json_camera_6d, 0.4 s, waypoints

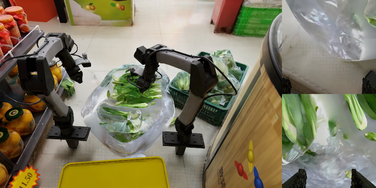R 14 -27 961, -21 63 75, 52 -58 63, 45. L -347 -87 983, 18 65 74, 53 57 -63, 66. Camera 917, 1 -74 -67
{"right": {"position": [0.014, -0.027, 0.961], "rotation": [-0.830, -0.517, 0.208, 0.517, -0.576, 0.634], "gripper": 0.045}, "left": {"position": [-0.347, -0.087, 0.983], "rotation": [0.831, -0.502, 0.240, 0.528, 0.574, -0.626], "gripper": 0.066}}

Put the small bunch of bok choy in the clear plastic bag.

{"right": {"position": [0.053, -0.066, 0.972], "rotation": [-0.797, -0.564, 0.215, 0.557, -0.551, 0.621], "gripper": 0.046}, "left": {"position": [-0.347, -0.087, 0.984], "rotation": [0.830, -0.503, 0.243, 0.531, 0.576, -0.622], "gripper": 0.065}}
